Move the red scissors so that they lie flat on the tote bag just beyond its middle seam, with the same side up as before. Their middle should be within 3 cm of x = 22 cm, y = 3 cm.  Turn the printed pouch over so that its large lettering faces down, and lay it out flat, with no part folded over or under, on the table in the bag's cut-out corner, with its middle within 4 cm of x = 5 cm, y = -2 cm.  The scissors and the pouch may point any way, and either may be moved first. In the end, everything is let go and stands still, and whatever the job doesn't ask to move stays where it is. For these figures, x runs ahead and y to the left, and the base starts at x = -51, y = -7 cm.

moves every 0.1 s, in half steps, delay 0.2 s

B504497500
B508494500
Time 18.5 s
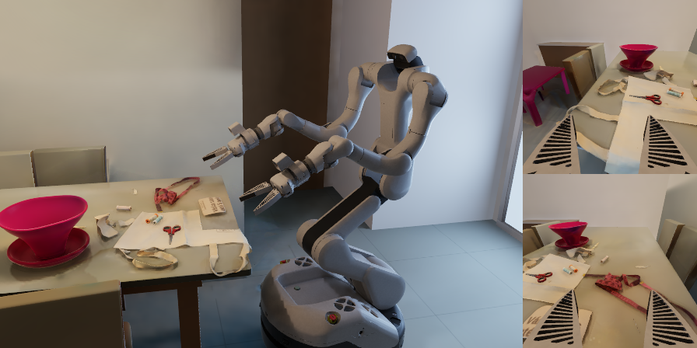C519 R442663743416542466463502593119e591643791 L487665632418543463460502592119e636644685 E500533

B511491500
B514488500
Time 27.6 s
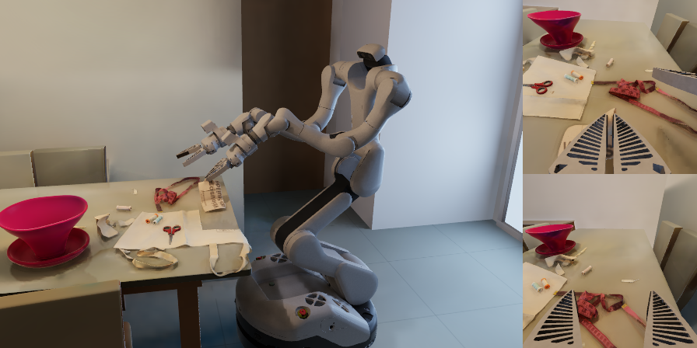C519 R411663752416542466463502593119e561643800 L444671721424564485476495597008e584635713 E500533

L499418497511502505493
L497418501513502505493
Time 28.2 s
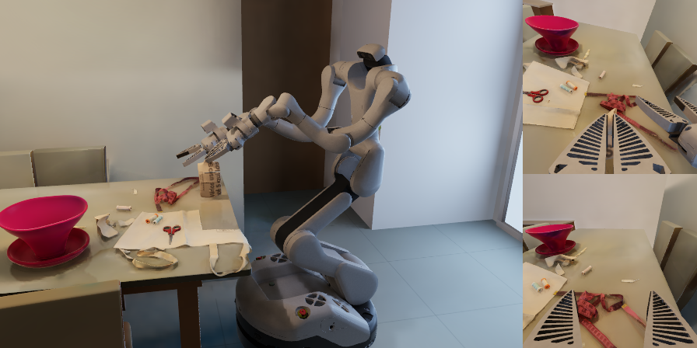C519 R411663752416542466463502593119e561643800 L444652723422562495479482596008e580632712 E500533

hold
hold
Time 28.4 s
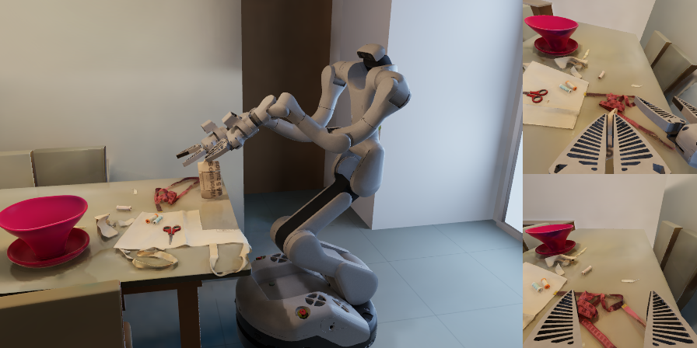C519 R411663752416542466463502593119e561643800 L444652723422562495479482596008e580631712 E500533

L510510461506500502493
L524522421514500503493
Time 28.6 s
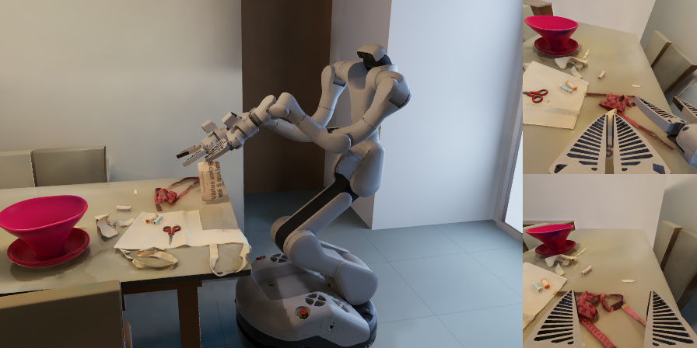C519 R411663752416542466463502593119e561643800 L444652723422562495479482596008e580632711 E500533

L530534396518498503493
L530536400520500504493e560520406
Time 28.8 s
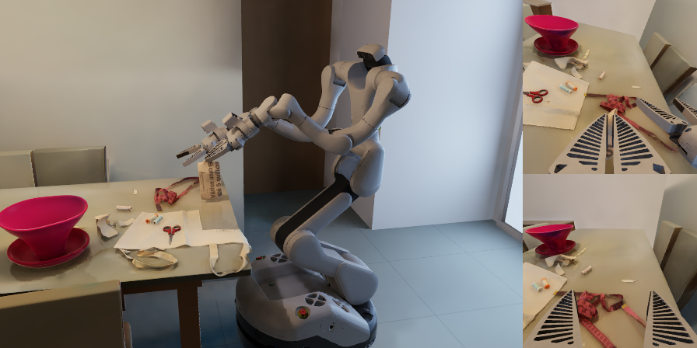C519 R411663752416542466463502593119e561643800 L445652719421561497479478595008e582633709 E500533

L528542401524500505493e568514398
L527548386526498506493
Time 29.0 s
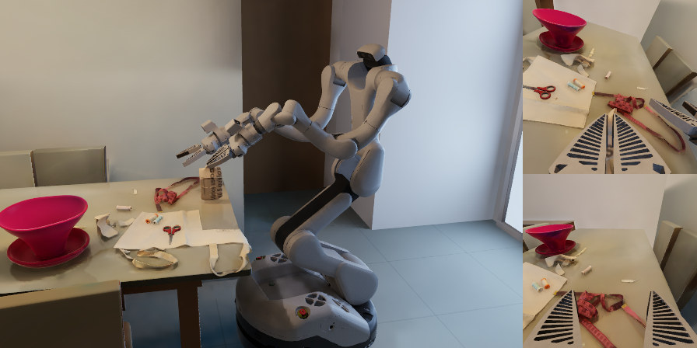C519 R411663752416542466463502593119e561643800 L447655710420560502480471593008e587635701 E500533

L528560395528498505493
L527566403531498504493
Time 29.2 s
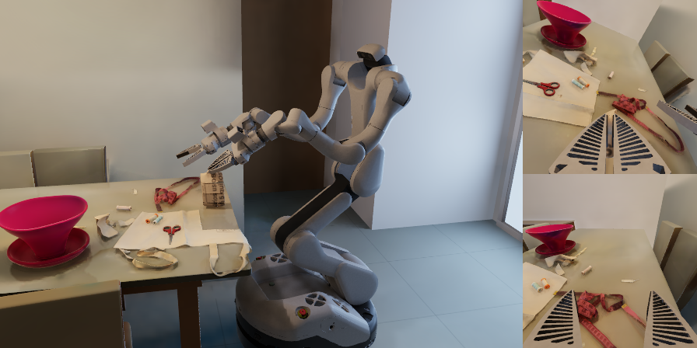C519 R411663752416542466463502593119e561643800 L450658700418557507481462590008e593636692 E500533

L522576414533498505493e561486430
L521582422530498506493e552480437
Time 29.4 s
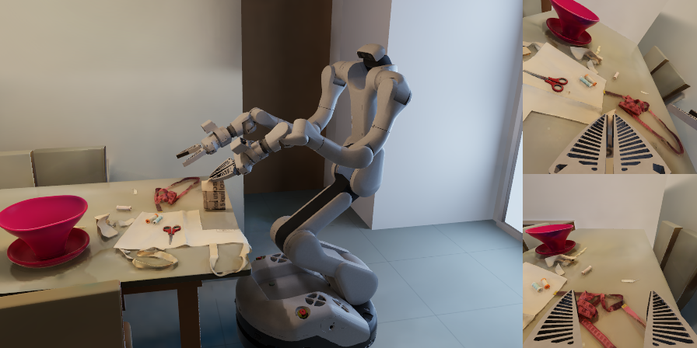C519 R411663752416542466463502593119e561643800 L452663691417554513482452586008e600637685 E500533

L522586420526498504493
L521582429524498504493
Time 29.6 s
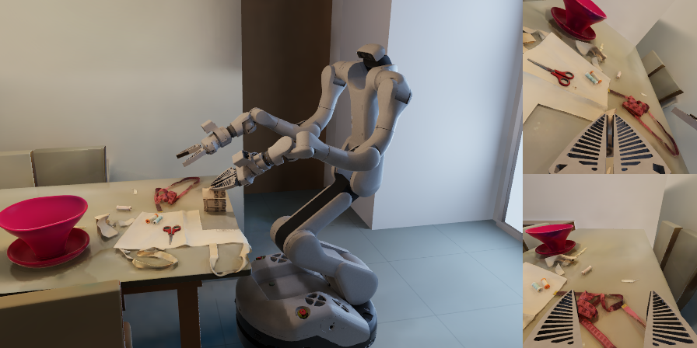C519 R411663752416542466463502593119e561643800 L453670684416550520484441579008e605635678 E500533

L518568430516498502493
L516552431508498501493
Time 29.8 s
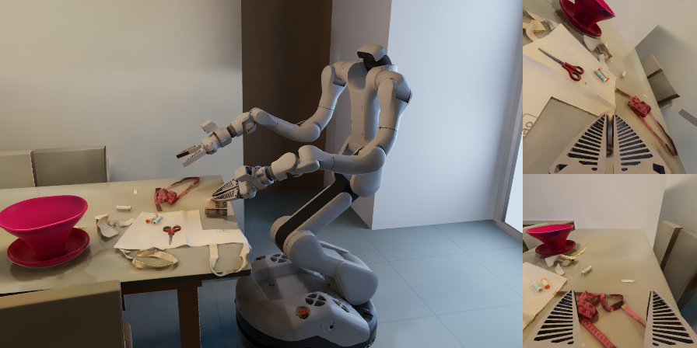C519 R411663752416542466463502593119e561643800 L455678678415546525485433573008e608633674 E500533

L515538433
L514532434
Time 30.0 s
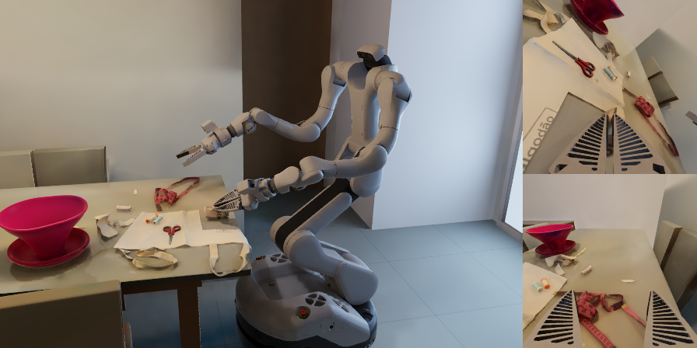C519 R411663752416542466463502593119e561643800 L456683673414544527485430570008e609631671 E500533

L510526444
L507524451
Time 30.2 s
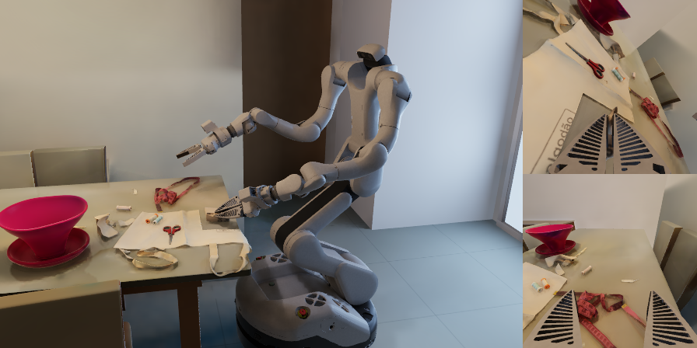C519 R411663752416542466463502593119e561643800 L458688666414544527485429569008e608628668 E500533

L503512471
L502502486
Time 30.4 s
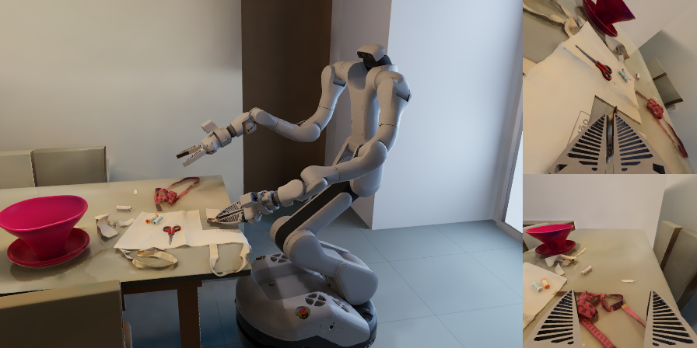C519 R411663752416542466463502593119e561643800 L459691661414544527485429569008e606625666 E500533

hold
hold
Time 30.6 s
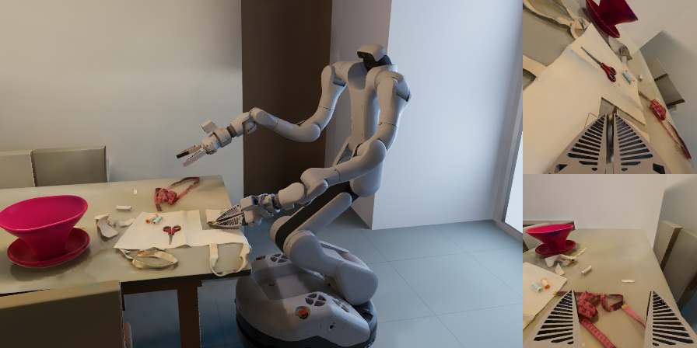C519 R411663752416542466463502593119e561643800 L460692658414544526485429569008e605624666 E500533

hold
hold
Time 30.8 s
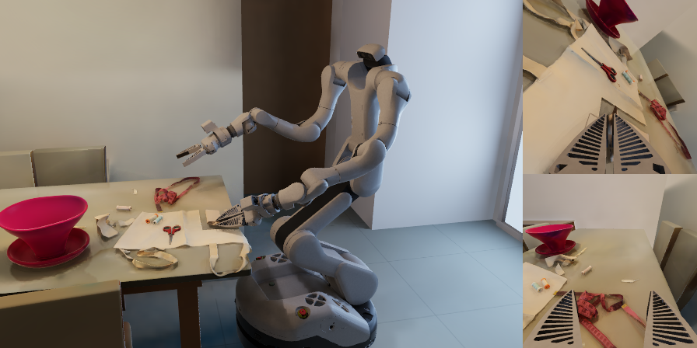C519 R411663752416542466463502593119e561643800 L460692658414544526485429569008e605624666 E500533

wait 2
L500500500500500500519
L500500500500500500519
L500500500500500500516
